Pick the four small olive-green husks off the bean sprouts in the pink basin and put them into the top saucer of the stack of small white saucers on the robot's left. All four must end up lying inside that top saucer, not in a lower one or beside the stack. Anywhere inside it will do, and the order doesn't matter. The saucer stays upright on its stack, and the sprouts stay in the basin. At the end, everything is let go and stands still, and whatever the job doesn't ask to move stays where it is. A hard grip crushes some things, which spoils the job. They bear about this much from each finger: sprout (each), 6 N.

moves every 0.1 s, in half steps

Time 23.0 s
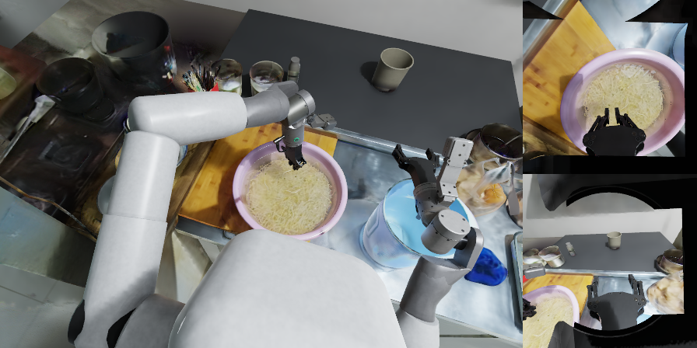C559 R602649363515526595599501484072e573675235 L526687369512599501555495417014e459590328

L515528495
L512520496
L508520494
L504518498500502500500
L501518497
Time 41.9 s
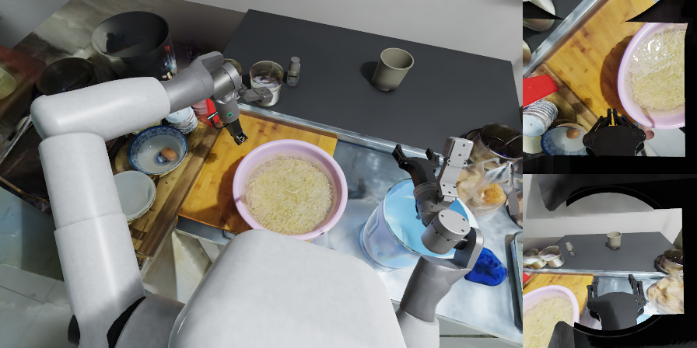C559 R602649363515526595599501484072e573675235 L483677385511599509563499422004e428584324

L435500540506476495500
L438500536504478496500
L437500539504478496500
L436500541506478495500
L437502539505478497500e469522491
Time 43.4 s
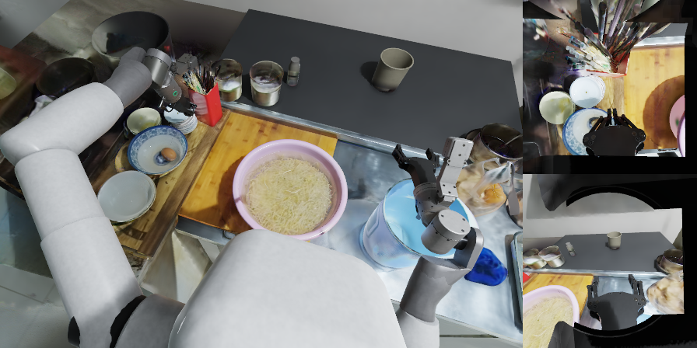C559 R602649363515526595599501484072e573675235 L440677413509594531596500471004e413593320

L445514541505474497500
L447516538506478499500
L457522531504484500500
L469526527504486500500
L473526522504488500500
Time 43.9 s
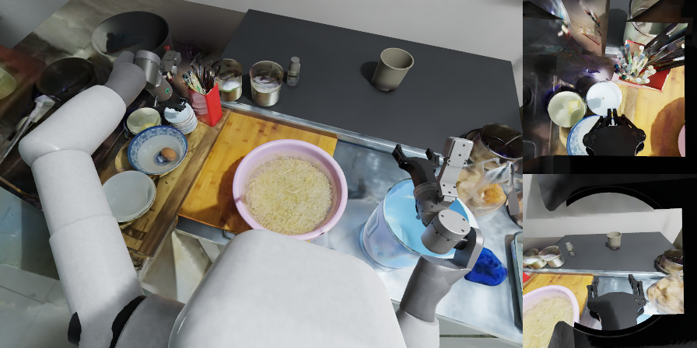C559 R602649363515526595599501484072e573675235 L429682422505593538599500488004e416598323

L475522517503490501500
L482518513500492500500
L489516510
L495516507500498500500
L494516505501498502500
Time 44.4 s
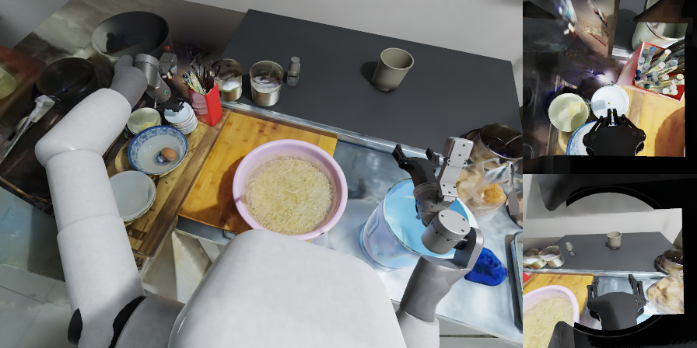C559 R602649363515526595599501484072e573675235 L426685425503592539600499493004e419602324

L494516505e501516502
L494516505502496499500
L494516505
L492510502
L494504501501498502511
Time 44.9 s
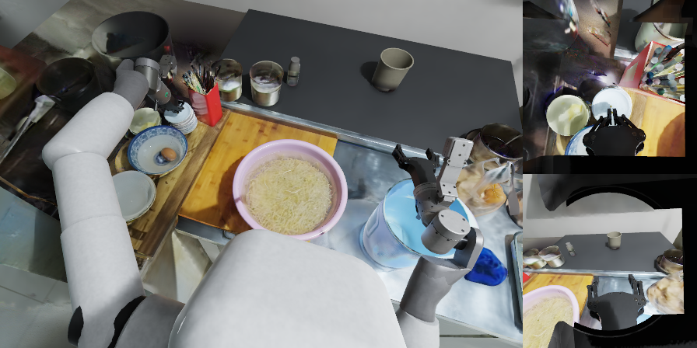C559 R602649363515526595599501484072e573675235 L425688426503592540600500494005e420605325

L497502499501500502511
L499502498500500500508
hold
hold
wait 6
L508478489498504501500
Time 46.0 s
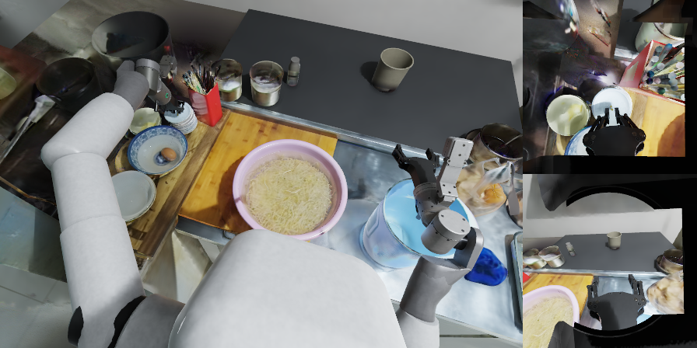C559 R602649363515526595599501484072e573675235 L425689426502592540600500494014e420605325

L518458478496510500500
L537450468496522500500
L550458461494528501500
L540474469496522500500
L543482469496524500500
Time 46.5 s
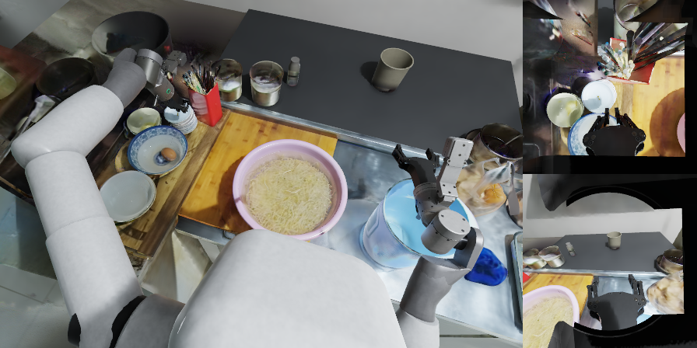C559 R602649363515526595599501484072e573675235 L433679419508593536598500479014e414597321

L550486461494532501500
L562488458492536502500
L560492459493536504500
L560498459495536503500
L562498459495536503500
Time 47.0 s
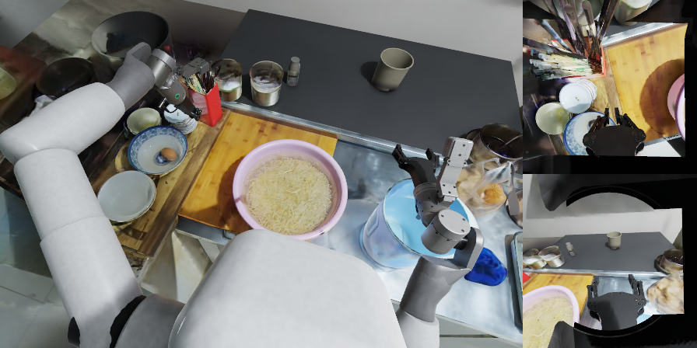C559 R602649363515526595599501484072e573675235 L447677409516595526586500449014e413593320

L562498459495536503500
L565498460496538504500
L565500460496538504500e511496504
L567500459496538504500e512500505
L570502456495536503500
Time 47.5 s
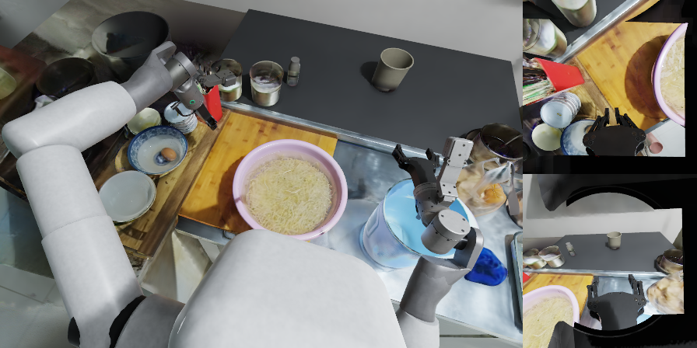C559 R602649363515526595599501484072e573675235 L463677399519597517565500424014e416590321

L572502457495536503500
L545500473497522504500
L541500475497522504500
L551500468498530505500
L546500472499524503500e513502507
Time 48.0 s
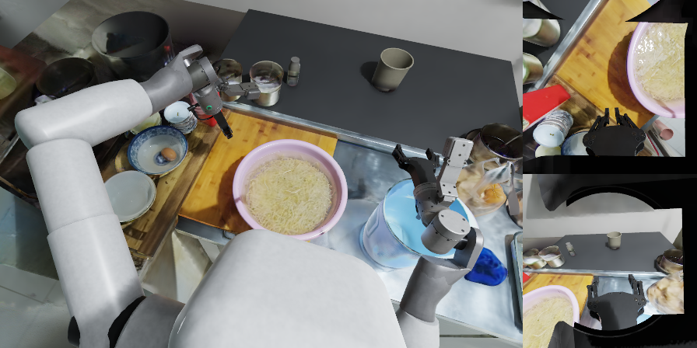C559 R602649363515526595599501484072e573675235 L476677392520597510545500411014e422587322

L545500473499522503500e513506507
L554504466497528504500
L549502468497524504500
L547502469497524504500
L554500468498528505500
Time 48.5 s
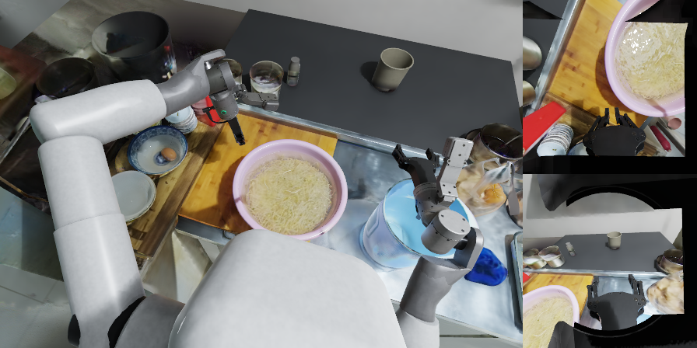C559 R602649363515526595599501484072e573675235 L487677385519598505526500403014e426587324

L550500470499524503500
L548502471499524503500e522506509
L555504468498528505500e530508512
L555504468497524504500
L553506471499522503500
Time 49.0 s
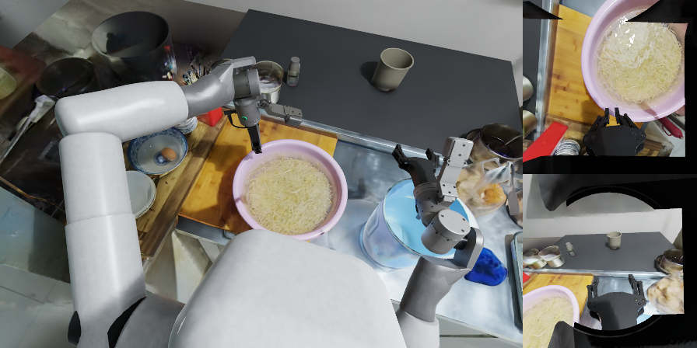C559 R602649363515526595599501484072e573675235 L499677378516599500505500400014e434587326

L556510469499526503500
L550512470499524503500
L546518472500524504500
L552526469500526504500
L551528468500524504500
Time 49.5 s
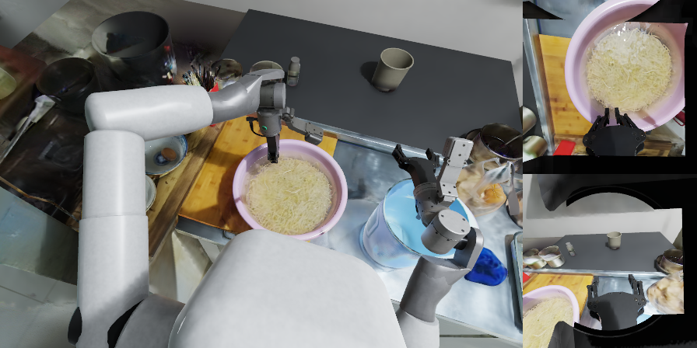C559 R602649363515526595599501484072e573675235 L512681371514599497484500401014e444588328

L536536477499518503500
L528538484499514503500e522528509
L521540485499510503500
L521532483498508501500
L513524491500506500500
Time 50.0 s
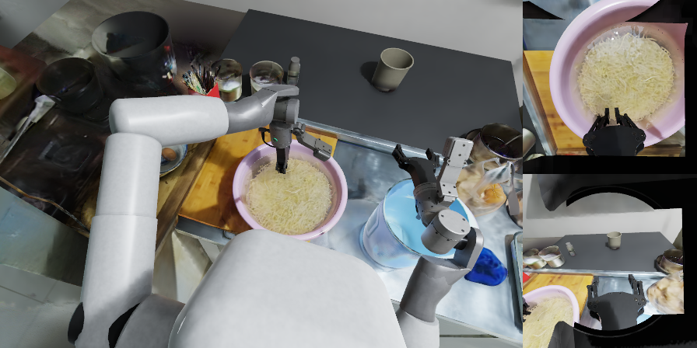C559 R602649363515526595599501484072e573675235 L518689368512599496474499403014e449593330

L509520495
L504518498501502502500
L503518496
L504518498
L501518497
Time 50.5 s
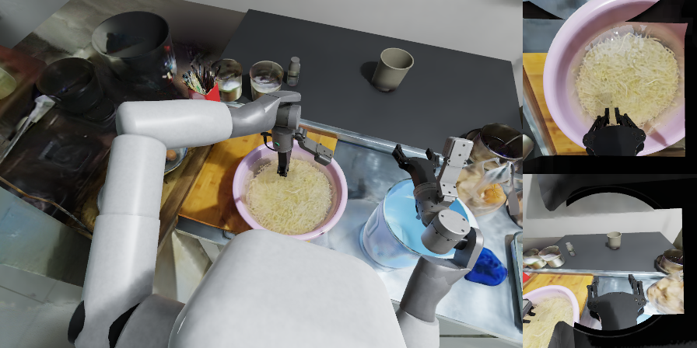C559 R602649363515526595599501484072e573675235 L519693367512599496473499404014e451595330

L501518497500502500500
L501514497
L499508498
hold
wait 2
L504514498
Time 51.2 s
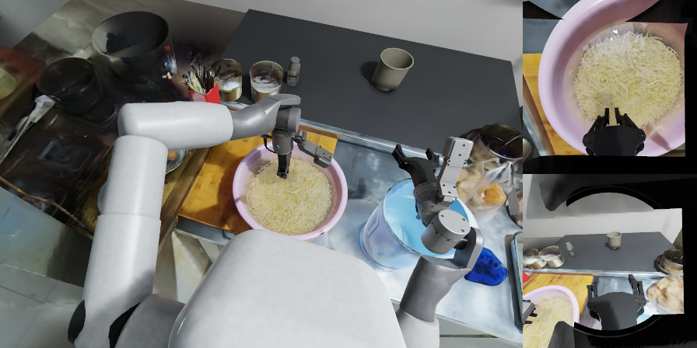C559 R602649363515526595599501484072e573675235 L520695367512599496472500404014e451596330

L509528495
L506532495
L504526496
L502518499
L502516499
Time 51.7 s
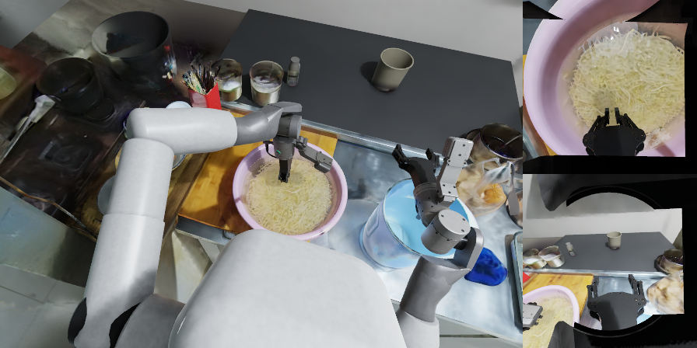C559 R602649363515526595599501484072e573675235 L521701366512599496472500404014e453600331

L500512500
L499512498
L499510498500502500492
L499508498500502500492
L497506499498500501495
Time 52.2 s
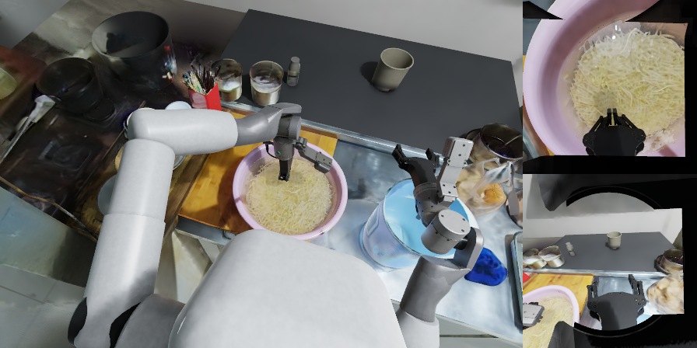C559 R602649363515526595599501484072e573675235 L521702367512599497472500404004e453600331

L497506495
L497506495
L497506495
L497496495
L497484495
L498462496
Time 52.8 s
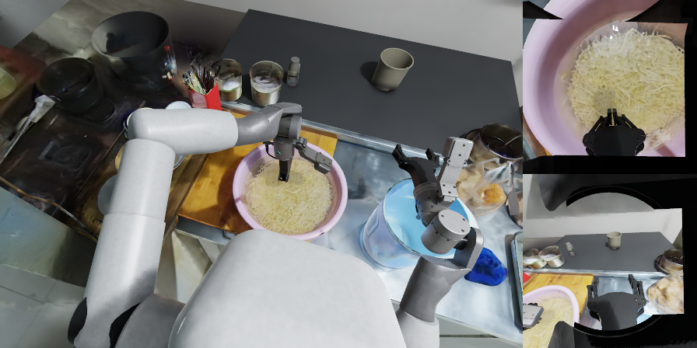C559 R602649363515526595599501484072e573675235 L521701366511599495472498404003e453600331

L499442503
L502454508
L505478506
L504492503
L504492503
L504492503
L504494503
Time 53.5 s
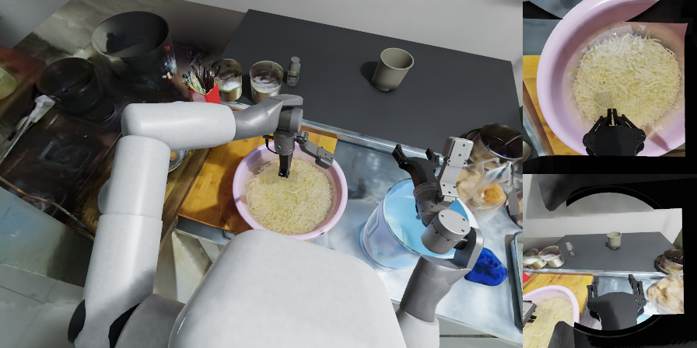C559 R602649363515526595599501484072e573675235 L521695366511599495472499404003e452596330

L504494503
L501496502
hold
hold
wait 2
L495470503500498500500
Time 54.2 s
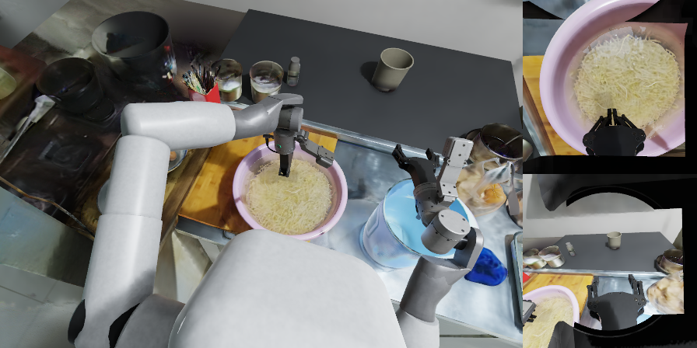C559 R602649363515526595599501484072e573675235 L521694366511599495472498404003e451595330

L488442506500494500500
L465428524503484496500
L445430532502474495500
L434452538500470496500
L438470536501470497500
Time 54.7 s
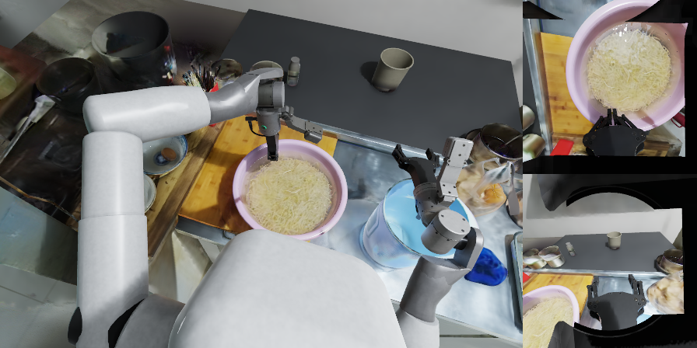C559 R602649363515526595599501484072e573675235 L509679373515599498491499400003e441589328

L453486526501478497500
L451490527501478497500e455512496
L444492531500472496500e452516493
L452498524500478496500
L452500524501478497500
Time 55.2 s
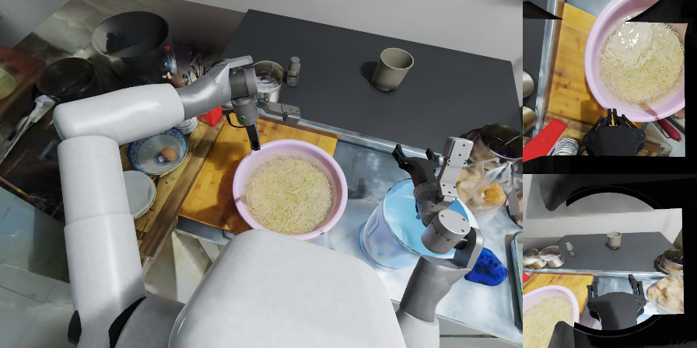C559 R602649363515526595599501484072e573675235 L497677380518598502512500401003e430590326

L445502528501474497500
L451502527501478497500
L451504527501476497500
L445502532500472496500
L449502528501478497500
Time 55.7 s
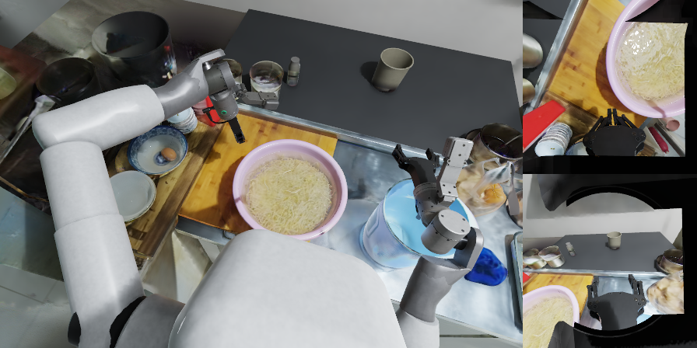C559 R602649363515526595599501484072e573675235 L485677386519598506532500405003e423592324

L452502529501476497500
L447502533502472495500
L452504529501478497500
L452504529501478497500
L447504533503472496500
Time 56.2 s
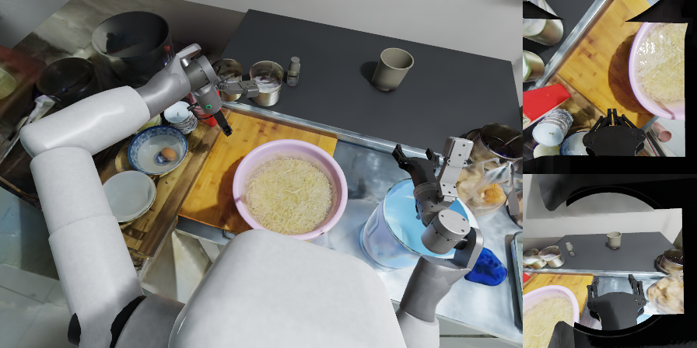C559 R602649363515526595599501484072e573675235 L473677394521597512552500415003e417595322

L454504528504476498500
L457504526503476496500e490498494
L448502535503472496500e490498494
L448502531503478501500
L455502530504476498500
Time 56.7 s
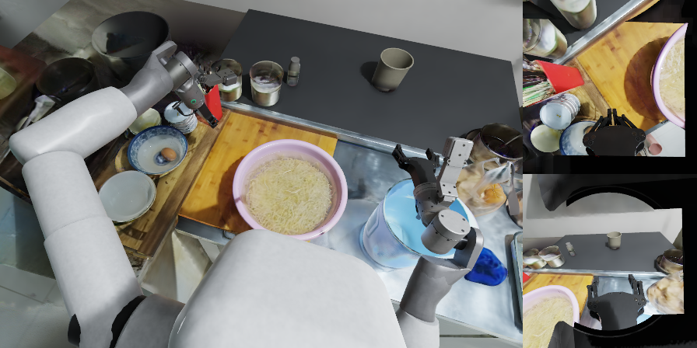C559 R602649363515526595599501484072e573675235 L462677401520596518568500427003e414596321

L451504536504470496500
L457504526504478498500
L459504525504480498500e499498498
L453502535504472496500e500498500
L432502548506464499500
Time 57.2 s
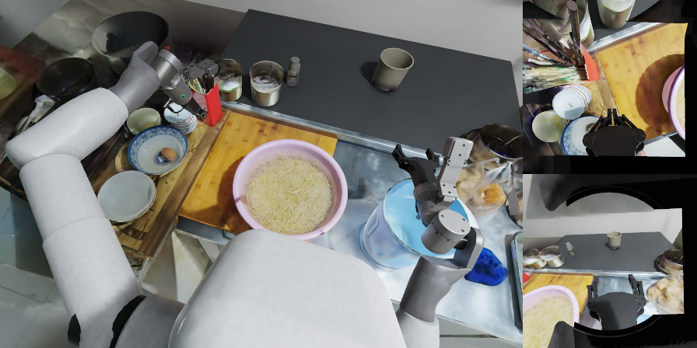C559 R602649363515526595599501484072e573675235 L450677410518595527584499446003e412598320

L436504546506464499500
L438510545505464497500
L438510547505464497500
L441516548508466498500
L447518547509468500500
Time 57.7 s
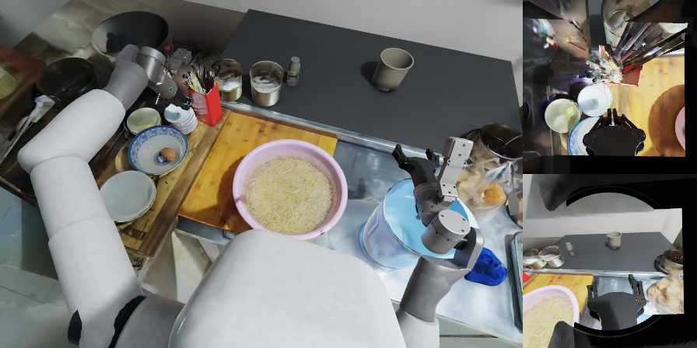C559 R602649363515526595599501484072e573675235 L435678421510592537597499475003e413603321

L463516528504478500500
L474520524503484501500
L475524526504486500500
L474526524504486500500
L476522519503488501500e522508512
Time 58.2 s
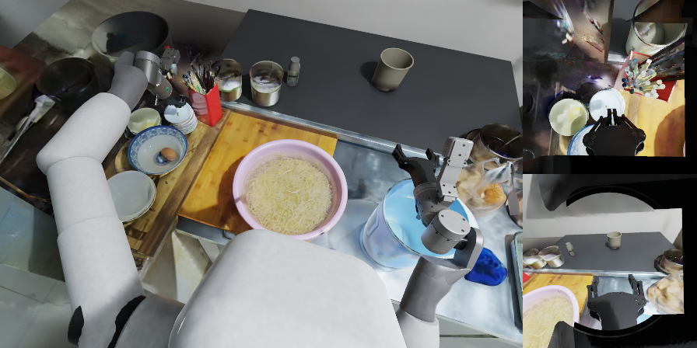C559 R602649363515526595599501484072e573675235 L429683428506591542599499489003e417606324

L485516514501492502500e521502510
L487514509502496504500
L491514509
L492518506500496500500
L492518506
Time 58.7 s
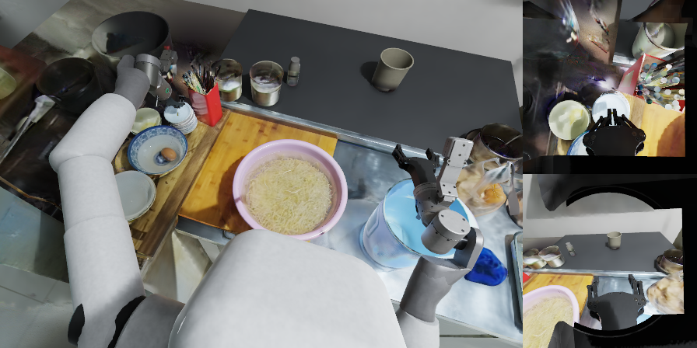C559 R602649363515526595599501484072e573675235 L426686430504590543600499493003e421608325

L495516507
L495516507501498502500
L496512504
L496508502501498502512
L498504501501500502512
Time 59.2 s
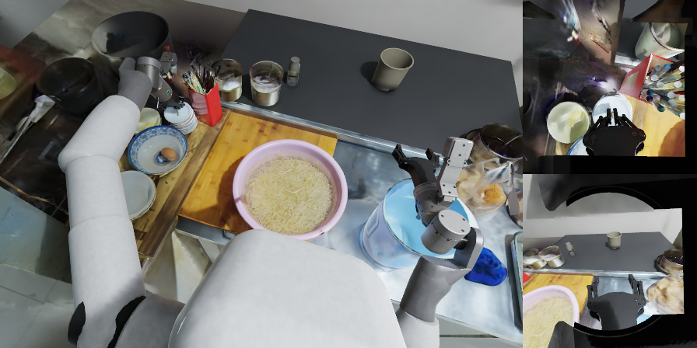C559 R602649363515526595599501484072e573675235 L426688431503590543600500495009e423610326

L500502500501500502509
hold
hold
hold
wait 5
L510478488497504499500
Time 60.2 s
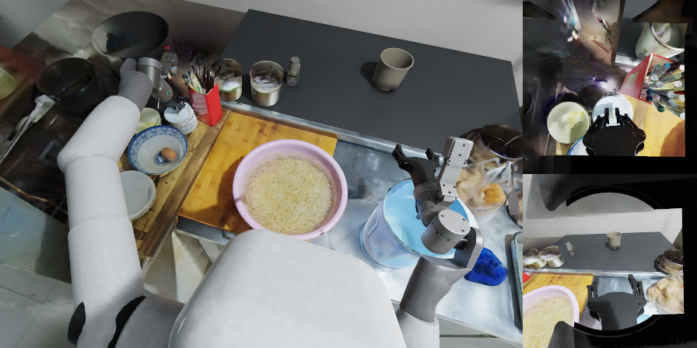C559 R602649363515526595599501484072e573675235 L426688431502590543600500494014e422609326

L518456478496508500500
L536450469495514498500
L550458461493520499500
L552466460492520502500
L553476462492520502500
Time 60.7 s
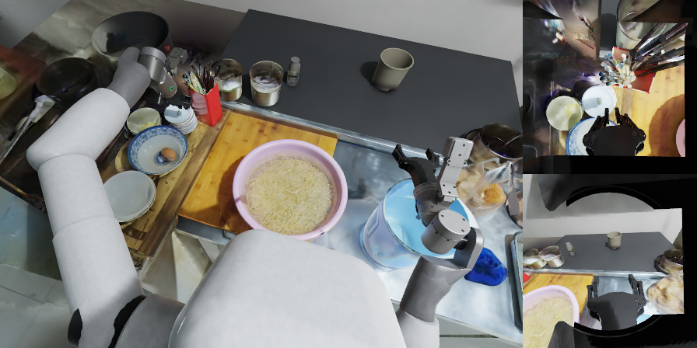C559 R602649363515526595599501484072e573675235 L436679422507593537598500481014e416602323

L558486460492524502500
L555492459492524502500
L557494458492524502500
L556498456491524505500
L556500456491522505500e507474501
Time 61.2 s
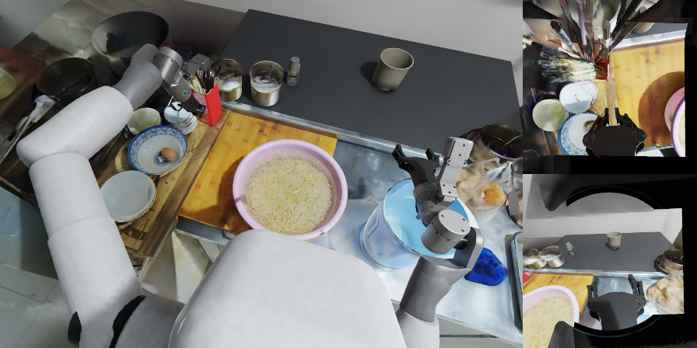C559 R602649363515526595599501484072e573675235 L448677413512595529593500463014e414599322

L554498452493522504500e505470497
L550496448493524504500
L548498449493522504500
L544500444493520504500
L544500442493520504500
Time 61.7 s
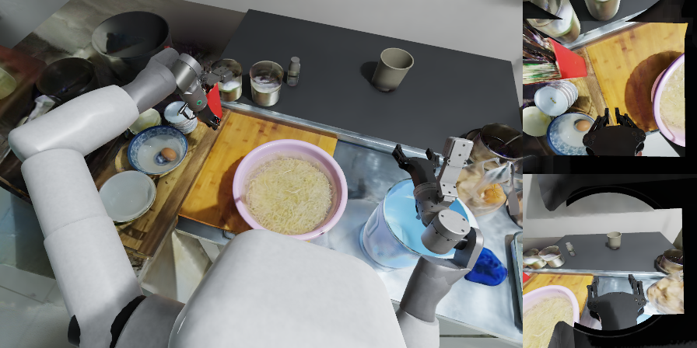C559 R602649363515526595599501484072e573675235 L462677399514597520583499445014e415594321

L542500441493520504500e506468495
L541500439494518505500e508462494
L536498439496518506500
L537498441496518504500
L536500437495518503500
